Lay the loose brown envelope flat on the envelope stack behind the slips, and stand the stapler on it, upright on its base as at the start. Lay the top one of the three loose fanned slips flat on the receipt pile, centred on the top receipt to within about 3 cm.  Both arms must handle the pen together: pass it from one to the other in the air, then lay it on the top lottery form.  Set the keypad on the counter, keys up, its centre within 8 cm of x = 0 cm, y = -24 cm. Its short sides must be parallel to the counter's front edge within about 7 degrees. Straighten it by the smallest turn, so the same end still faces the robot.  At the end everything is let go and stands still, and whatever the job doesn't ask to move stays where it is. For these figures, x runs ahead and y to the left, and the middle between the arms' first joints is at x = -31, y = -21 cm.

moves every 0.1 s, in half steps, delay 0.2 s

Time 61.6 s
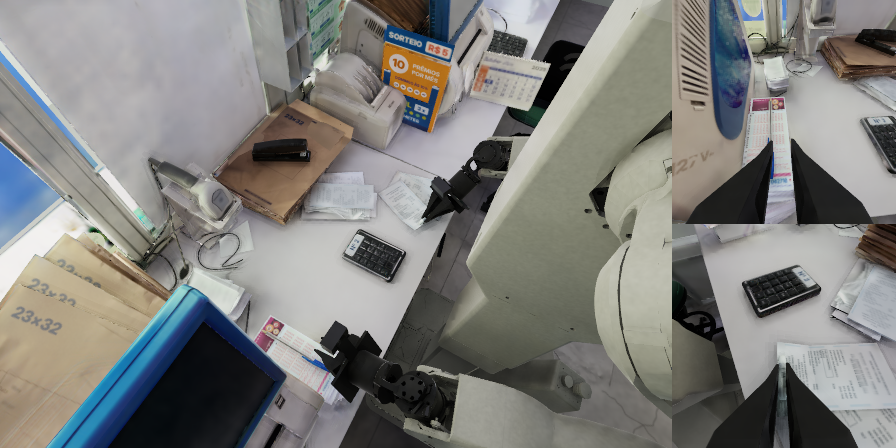C559 R554695374437565458446501584008e688645359 L492674287430554547556501583021e633637229

R457386528
R444394521
R436402513
R418412501
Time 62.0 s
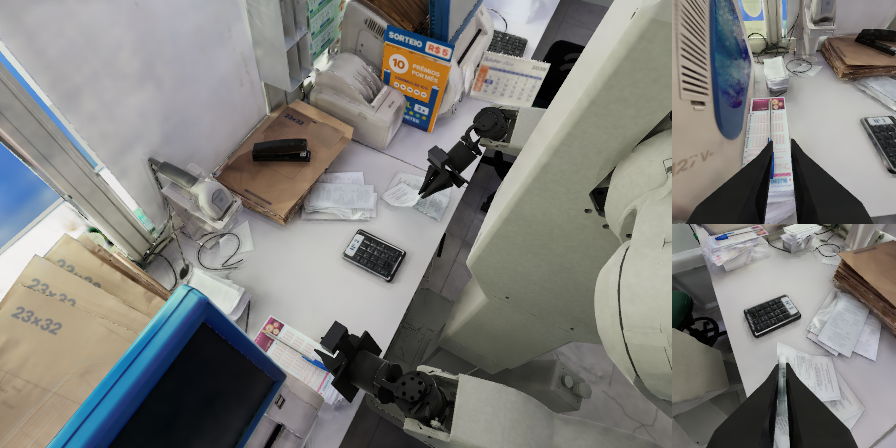C559 R546675379437565458446502584008e682649367 L492674287430554547556501583021e633637229

R406418490
R409434484
R413444487e403542540
R417450484e403538532
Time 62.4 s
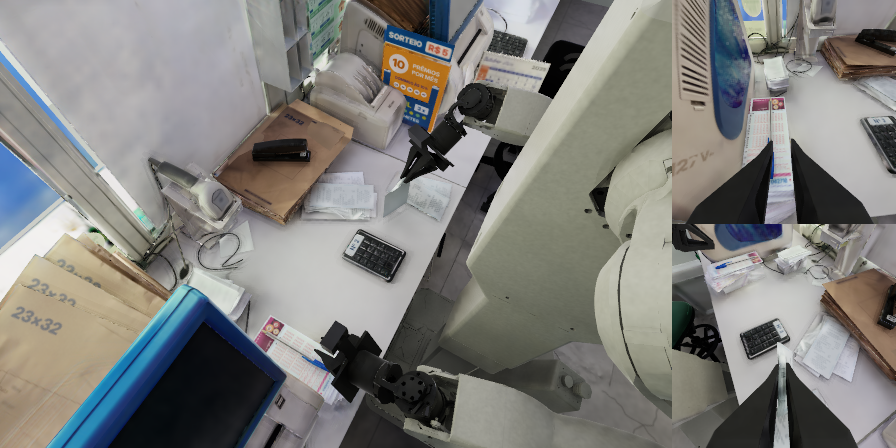C559 R533664377437565458446502584008e670656374 L492674287430554547556501583021e633637229

R441462489
R445470488500498502492
R443476479500496500492
R430474473500494502492
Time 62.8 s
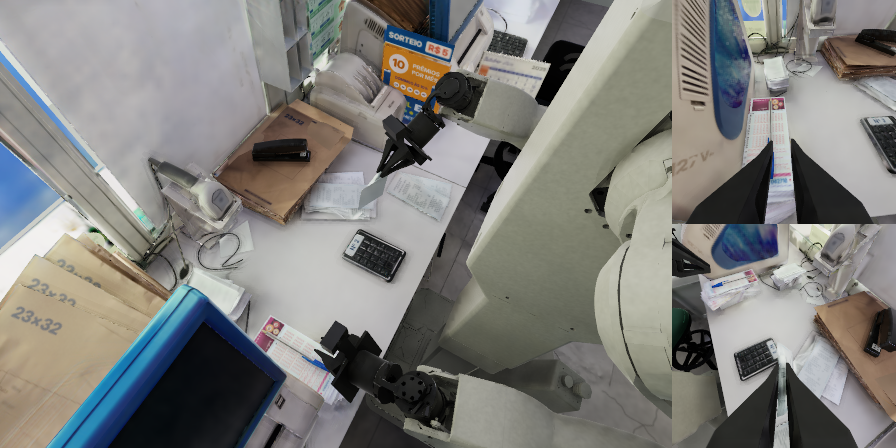C559 R520657373437565457444501583008e652662380 L492674287430554547556501583021e633637229

R450474487e432520493
R452480484500494502492e433518488
R448486468498492500492
R433480459498488500492
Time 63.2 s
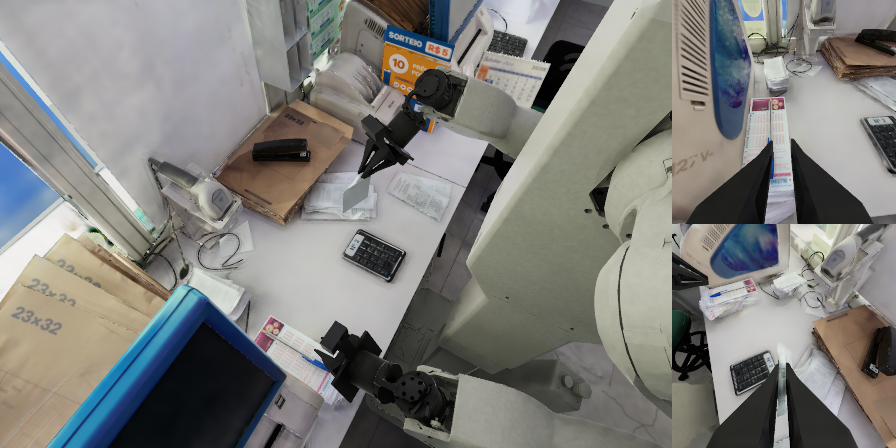C559 R511654370438565456442500581008e640665382 L492674287430554547556501583021e633637229

R453478482500494502492
R455484480500492502493e440508485
R450494469500490500492e432508475
R437492450498486502492
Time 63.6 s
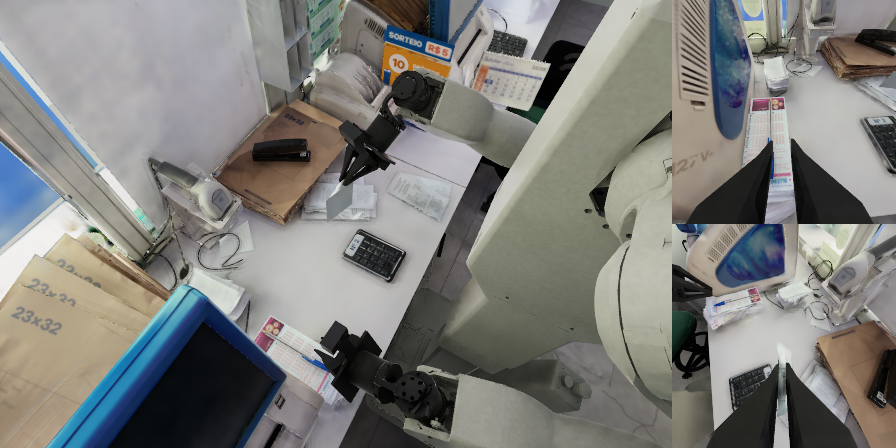C559 R500652363442565451436501577008e626667381 L492674287430554547556501583021e633637229

R454484467497490503493
R456486474500490502493
R450494467500488500493e433500477
R440494454500484500493e419498466
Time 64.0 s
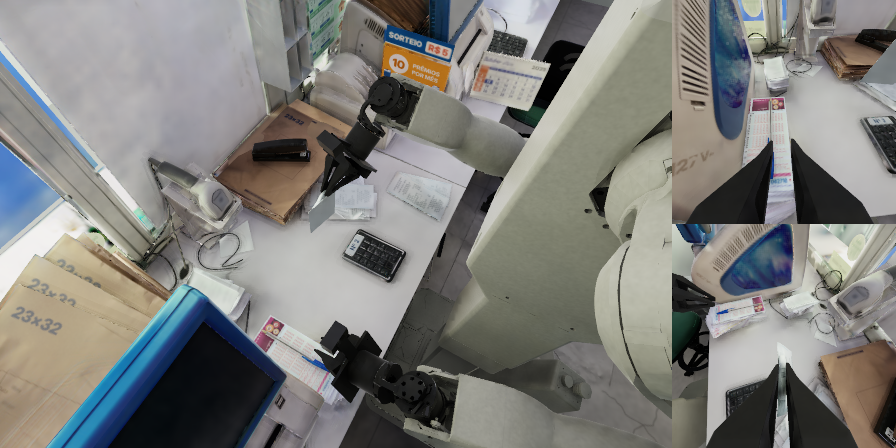C559 R492651356445564447431501573008e615667378 L492674287430554547556501583021e633637229

R453484463497490503493
R457486462498488502493
R450492465500486500493
R438494458500484500493e424488482
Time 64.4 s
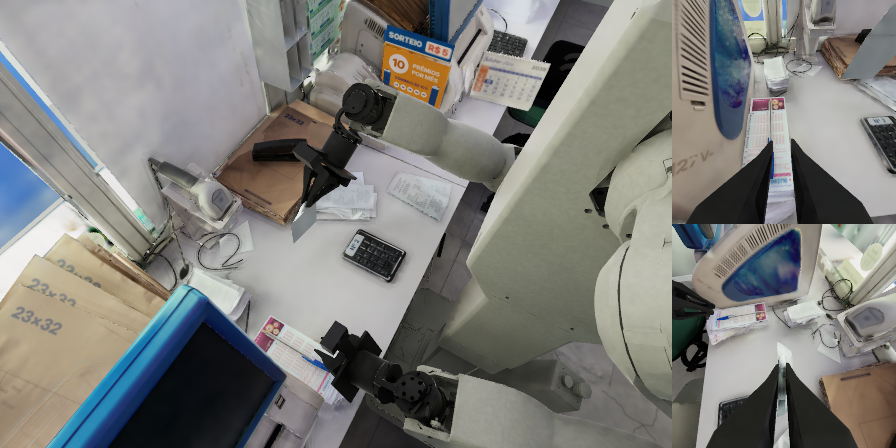C559 R481651347451564441424501565008e602667374 L492674287430554547556501583021e633637229

R454484467500490502493e444490476
R457484464498490502493
R452492457498486500493
R440496454500484500493
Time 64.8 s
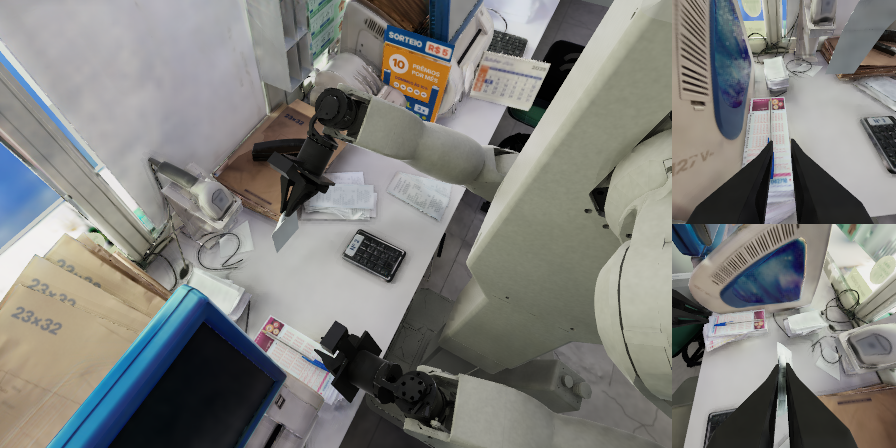C559 R472650340456564437419501558008e591664372 L492674287430554547556501583021e633637229

R456484468500490502493
R456484468498490502493
R446490466498488500493
R434498463498488500493e430468511
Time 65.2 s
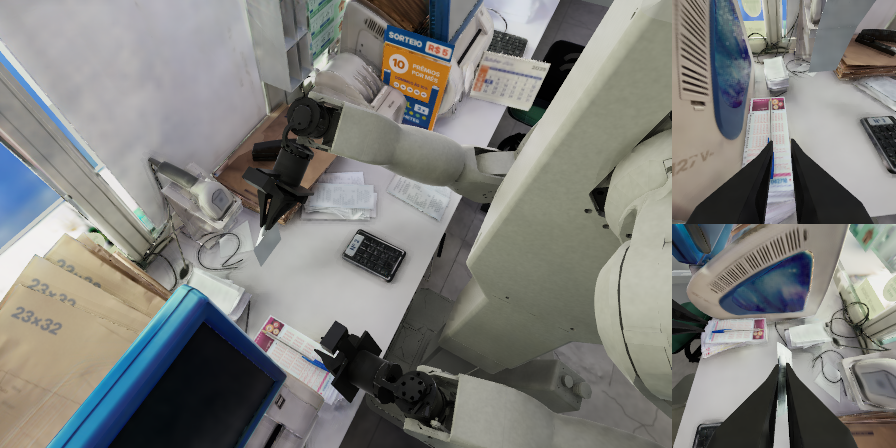C559 R462650333461564434414501551008e580661372 L492674287430554547556501583021e633637229

R455486472500490502493e451476518
R454488484500494502493
R439492489500496500493
R429498476498494498493e432460502
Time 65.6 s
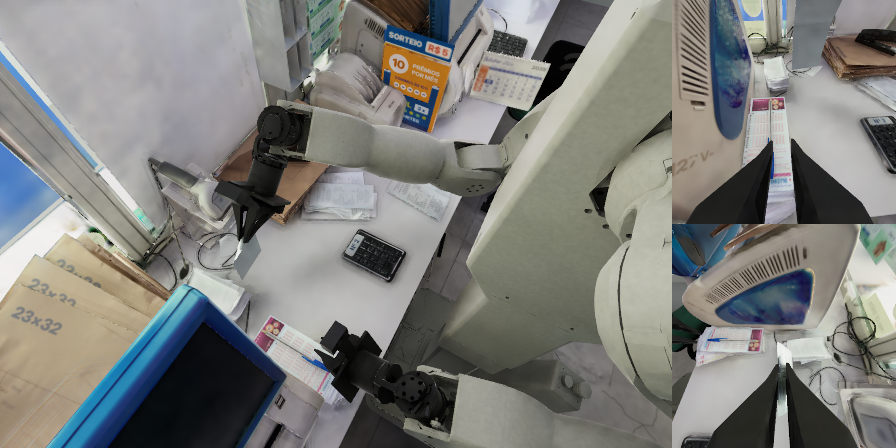C559 R454648328464564432411500546008e571656372 L492674287430554547556501583021e633637229

R452488477e452470512
R451486491
R437492499
R428502495500500500493
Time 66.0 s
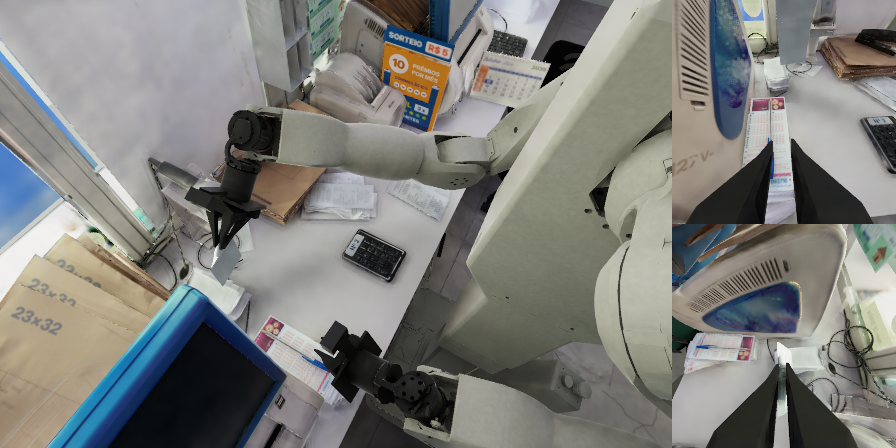C559 R441649325467564430410501544008e560650372 L492674287430554547556501583021e633637229

R447490489e452462512
R457486491e459464520
R461492500
R459500511
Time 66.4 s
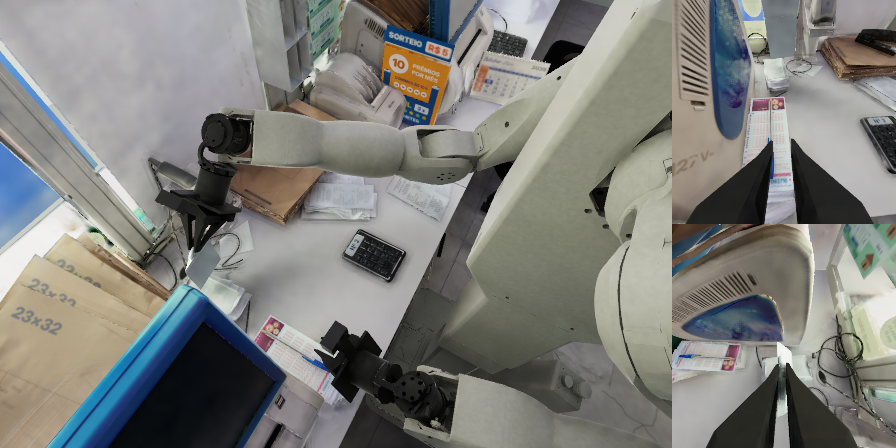C559 R432648321468563429409501542008e554645371 L492674287430554547556501583021e633637229

R467498501
R475494493e476474517
R479490491e478476524
R484492501
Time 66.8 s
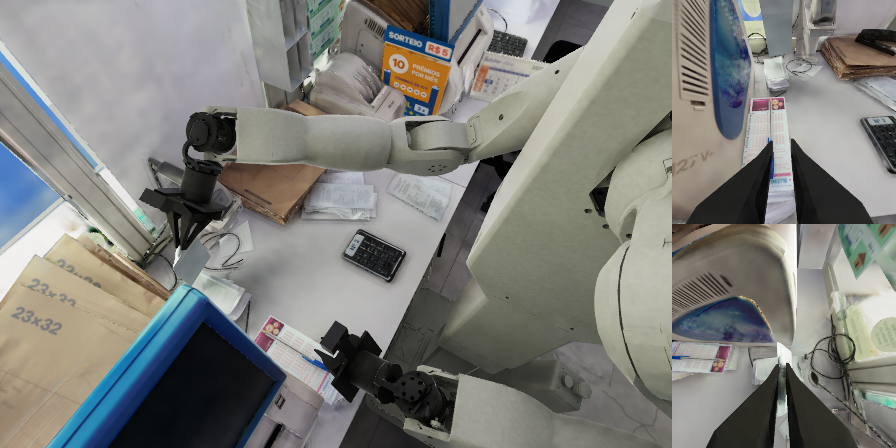C559 R425650322467563430410501544008e549640373 L492674287430554547556501583021e633637229

R480496516
R482498506
R484498501e484480517
R488494499e487482524
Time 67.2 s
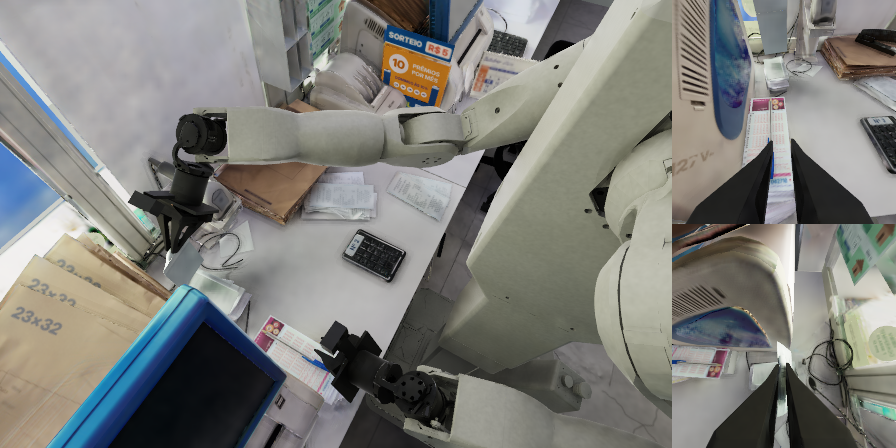C559 R423650323467564431410501543008e546637375 L492674287430554547556501583021e633637229

R495492503
R496494507
R499498506
hold
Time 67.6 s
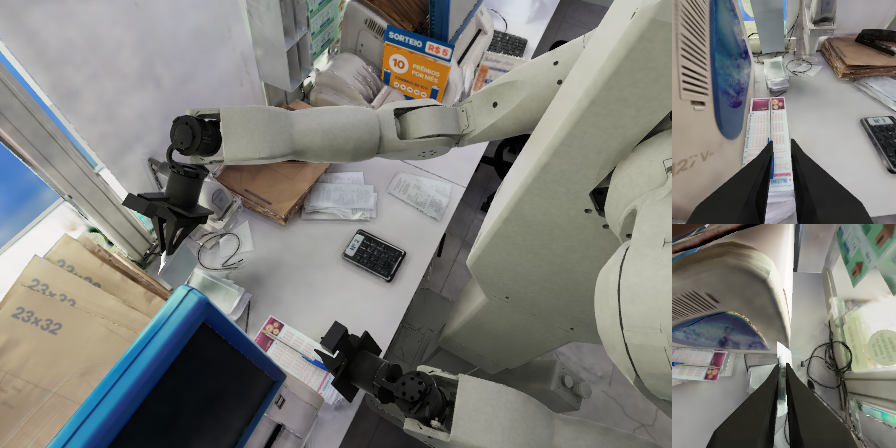C559 R421649322467564430410501543008e544635377 L492674287430554547556501583021e633637229

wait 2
R507524495500498500493
R515550489500496500493
R532562484
R548570478e540536513
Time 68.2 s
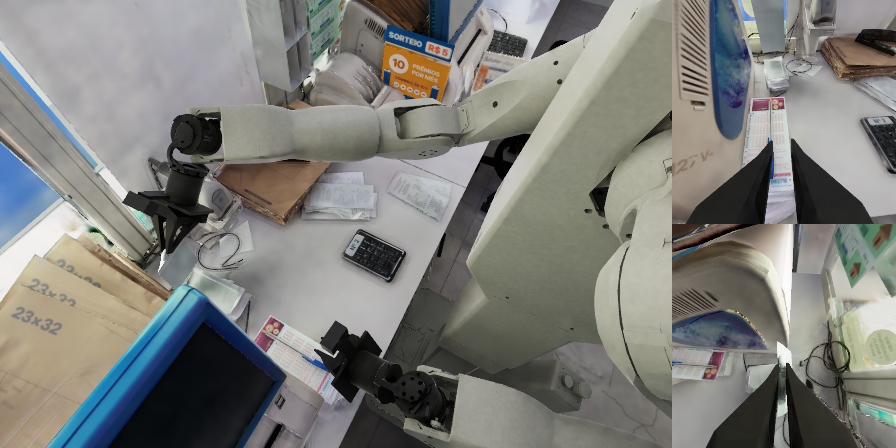C559 R421651321467563430409499542008e546636378 L492674287430554547556501583021e633637229

R554564477e545538518
R551556482
R544552485
R547558480
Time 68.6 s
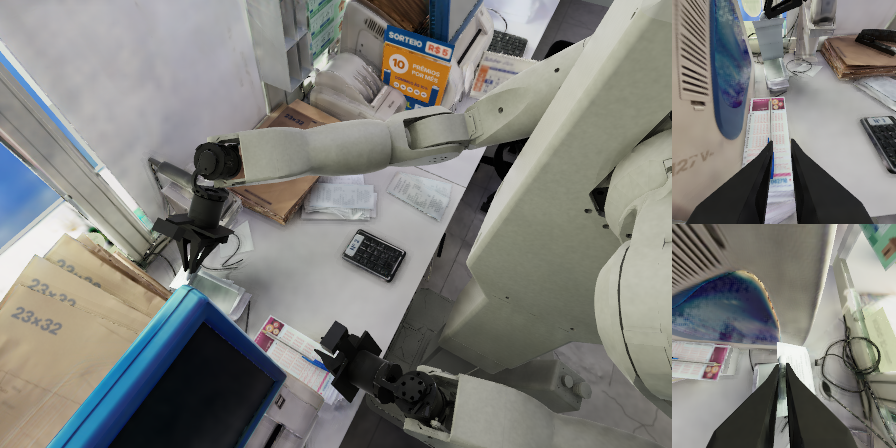C559 R431664317468563429409500542008e554643378 L492674287430554547556501583021e633637229

R550564476
R548562476e540528507
R543562481e535522508
R540562486
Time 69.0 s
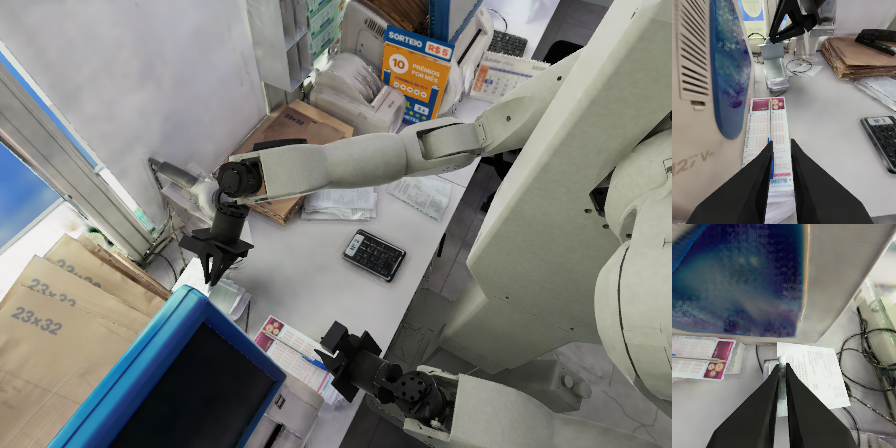C559 R438674313468563430409501542008e560649378 L492674287430554547556501583021e633637229

R531558490
R529558488
R523552489
R516544491
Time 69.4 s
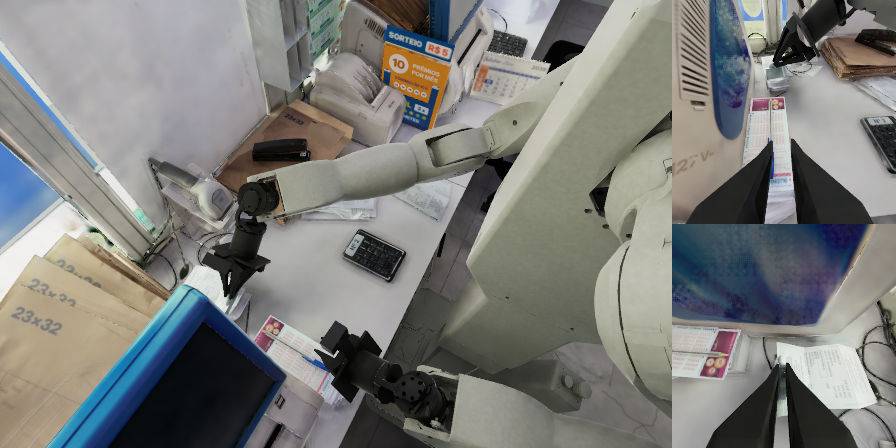C559 R444684311468563429409500542008e566652379 L492674287430554547556501583021e633637229

R509528496
R505512497
R502504498500498500514
R500502498502498500512
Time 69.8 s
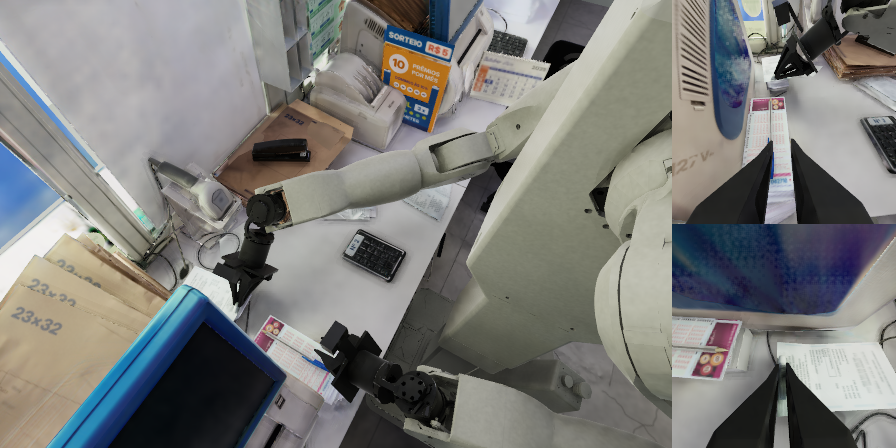C559 R446690310468563429409501542008e568654377 L492674287430554547556501583021e633637229

R500502498502500500511
hold
hold
hold
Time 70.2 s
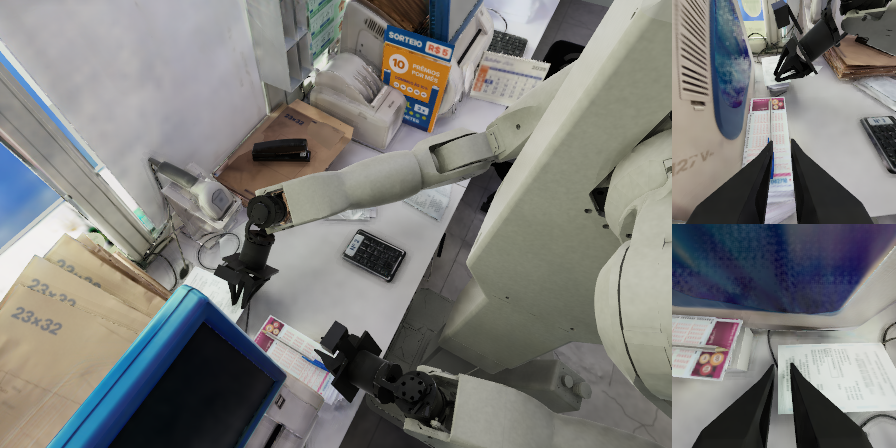C559 R447690310468563430409500541019e568654377 L492674287430554547556501583021e633637229

R503476503
R509450506
R530436523e520500547
R549434539e536504561
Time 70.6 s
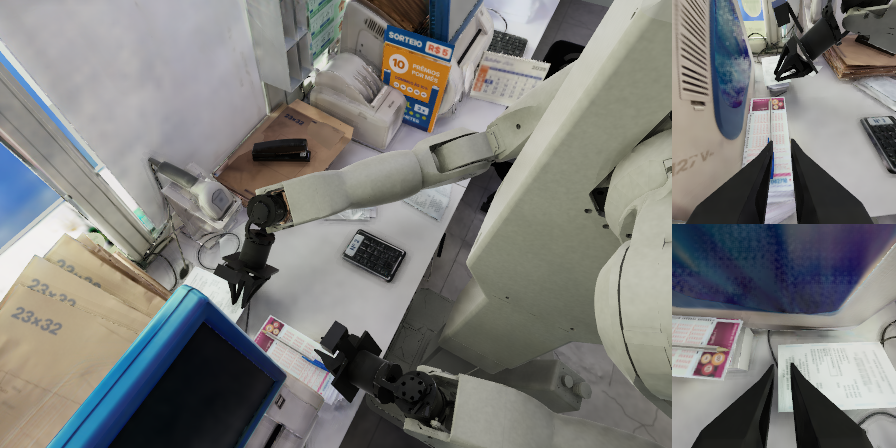C559 R448687310468564430409500542019e570654380 L492674287430554547556501583021e633637229

R559440560
R561444560
R540470533
R518494510
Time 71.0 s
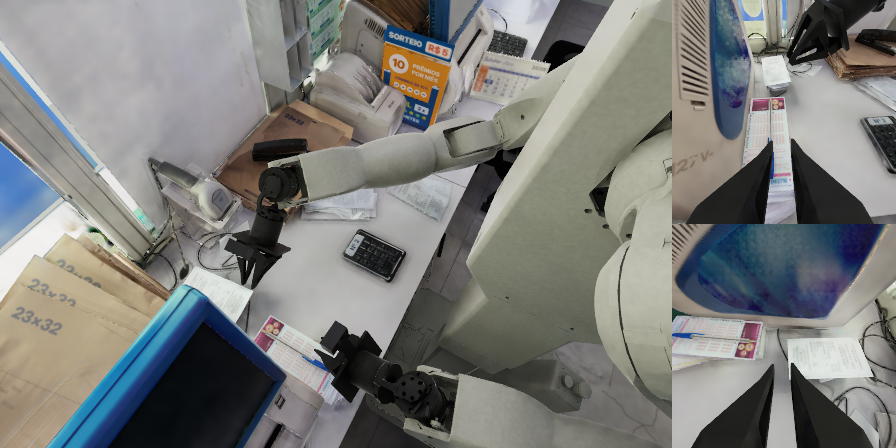C559 R458672320467564430409499542019e576655389 L492674287430554547556501583021e633637229

R505504497
R504502493
hold
hold
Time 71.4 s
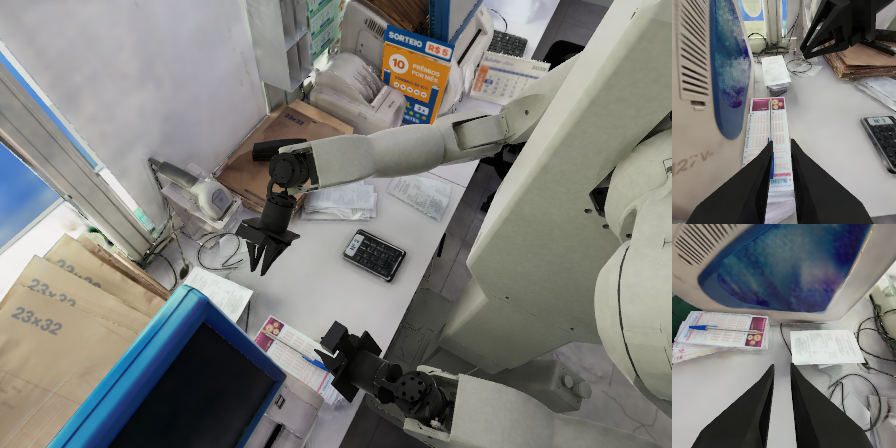C559 R459672321468564430409499542019e578655393 L492674287430554547556501583021e633637229

hold
hold
hold
hold
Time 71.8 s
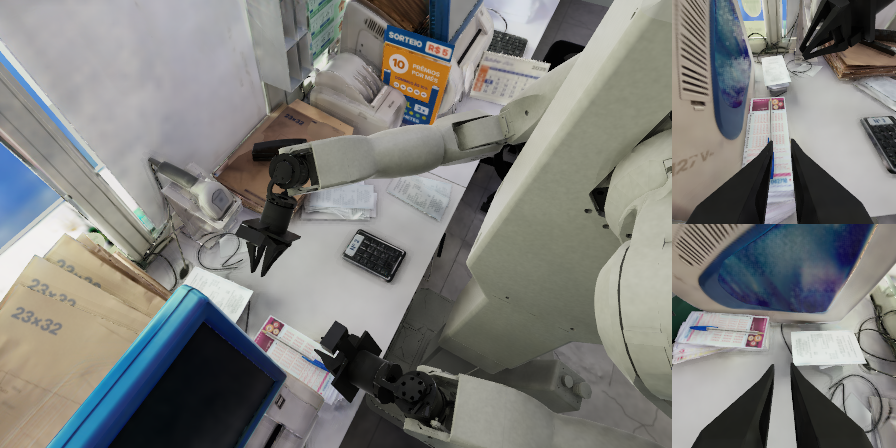C559 R459672321468564430409499542019e578655392 L492674287430554547556501583021e633637229

hold
hold
hold
hold
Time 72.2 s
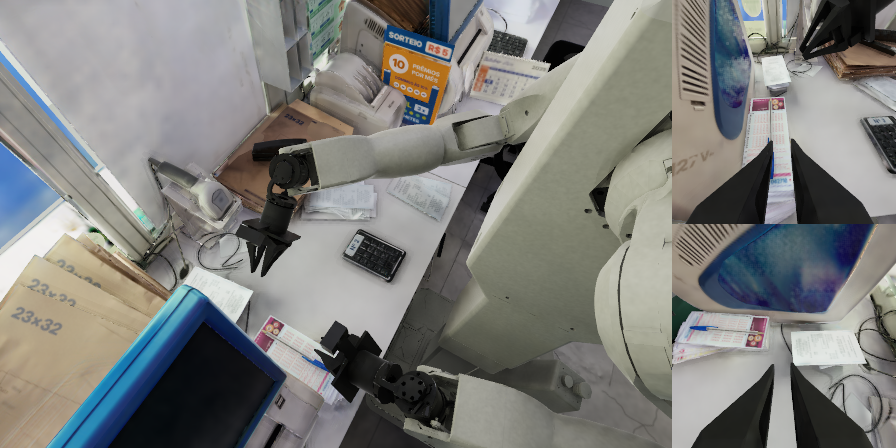C559 R459672321468564430409499542019e578655392 L492674287430554547556501583021e633637229

hold
hold
hold
hold
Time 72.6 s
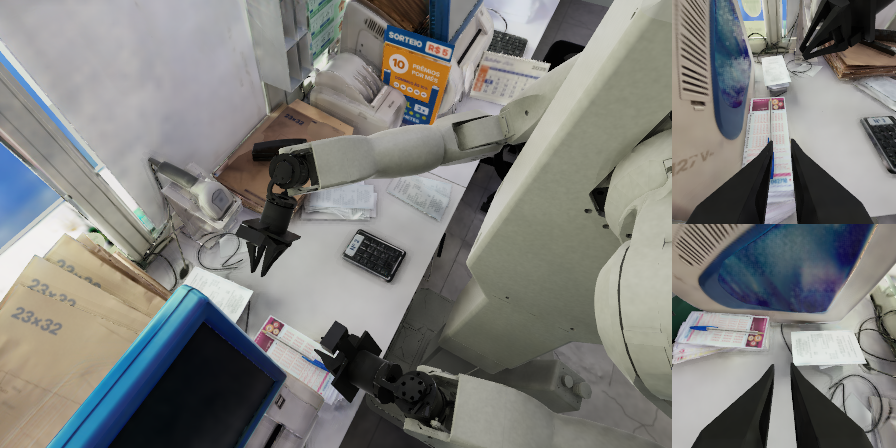C559 R459672321468564430409499542019e578655392 L492674287430554547556501583021e633637229

done
